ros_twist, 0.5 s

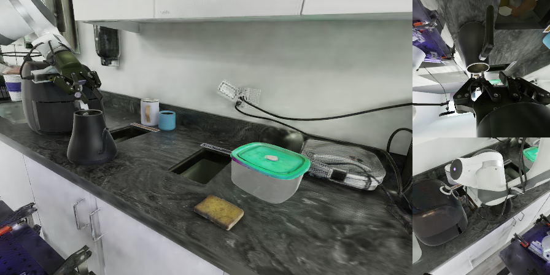R 426 118 194, 10 -68 -72, 99 2 12, 49. Camera 6 -535 336, 83 43 -35, 48 -87 8

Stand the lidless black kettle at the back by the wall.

twist: {linear: {x: 0.002, y: -0.032, z: -0.056}, angular: {x: 0.00, y: 0.00, z: 0.30}}
gripper: {position: 0.048}
